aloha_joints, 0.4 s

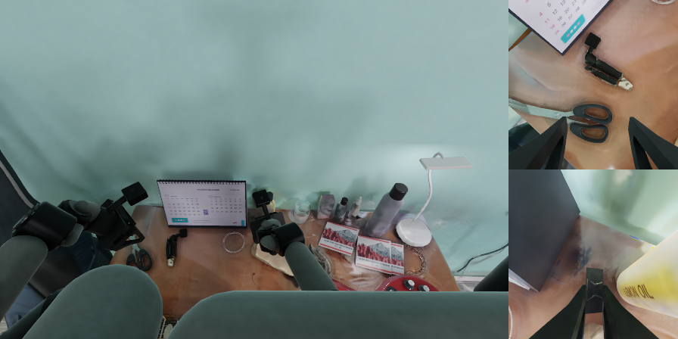R joints 19 -7 -24 -90 -16 38 1, 499 42 14, 63 24 -74, 36 -93 0, 13. L joints 39 65 38 -131 10 41 -62, 388 361 152, 28 -32 -91, -74 -67 0, 51. Torso joints 617. Base. Camera 63 61 714, 69 0 -72, 0 -100 0
[0.685, 1.126, 0.662, -2.287, 0.183, 0.716, -1.078, 0.57, 0.325, -0.115, -0.417, -1.563, -0.281, 0.655, 0.016, 0.14, 0.617, 0.000, 0.000, 0.000]

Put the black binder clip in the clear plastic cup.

[0.685, 1.126, 0.662, -2.287, 0.183, 0.716, -1.078, 0.58, 0.382, -0.038, -0.469, -1.781, -0.264, 0.783, 0.021, 0.09, 0.617, 0.000, 0.000, 0.000]
